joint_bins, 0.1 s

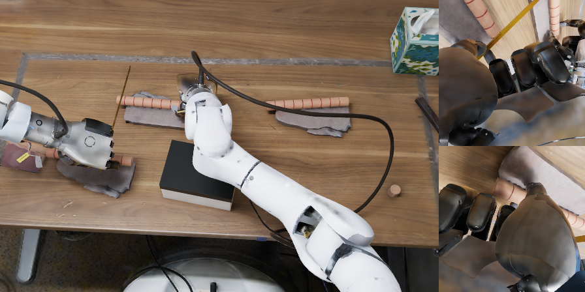R joints -14 -11 -62 -79 -39 -46 17, 636 70 34, 2 21 -98, -99 14 1, 30, tips -21 -146 240, -20 -184 241, -3 -143 149, 20 -139 146, 38 -145 136. L joints 20 65 41 -96 90 -67 30, 445 223 87, 19 -2 -98, 13 -99 5, 0, tips -15 155 233, -17 162 232, -4 148 149, 15 150 144, 34 154 132. Camera -6 -53 1114, 44 2 -90, 5 -100 0

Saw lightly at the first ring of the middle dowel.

130 126 127 120 126 122 136 128 128 128 128 128 128 128 128 128 128 128 128 128 128 128 128 136 140 125 120 126 134 134 0 128 128 128 128 128 128 128 128 128 128 128 128 128 128 128
